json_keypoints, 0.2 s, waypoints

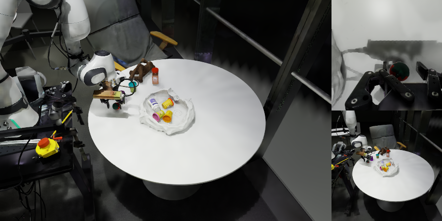R 409 119 32, 0 0 -100, -95 32 0, 62. Camera 452 -835 901, 18 69 -70, 97 -26 0
{"arm": {"points": [408.1, 118.7, 151.8, 447.2, 105.5, 32.0, 369.9, 132.0, 31.7]}}

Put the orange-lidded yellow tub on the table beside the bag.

{"arm": {"points": [428.4, 114.1, 202.8, 466.0, 99.6, 82.6, 389.9, 129.2, 83.0]}}
